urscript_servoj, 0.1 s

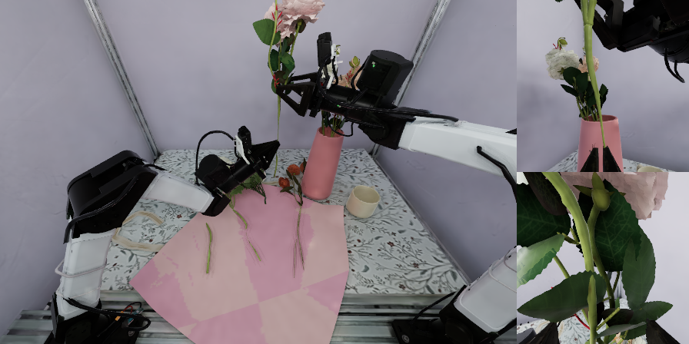R joints 31 97 89 18 -36 6, 377 -48 447, 37 92 15, 93 -38 0, 69. L joints -44 124 70 82 17 -7, 371 -28 290, 40 -80 45, -89 -46 -3, 4. Camera -91 8 579, 77 2 -64, 2 -100 -1
servoj([0.5436, 1.6859, 1.5482, 0.3164, -0.6255, 0.1126]) # right
rq_move(67) # right
servoj([-0.7632, 2.1655, 1.2221, 1.4292, 0.2932, -0.1292]) # left
rq_move(244) # left

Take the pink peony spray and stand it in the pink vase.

servoj([0.5668, 1.7200, 1.5943, 0.2681, -0.5851, 0.1040]) # right
rq_move(66) # right
servoj([-0.7638, 2.1642, 1.2182, 1.4299, 0.2932, -0.1225]) # left
rq_move(255) # left
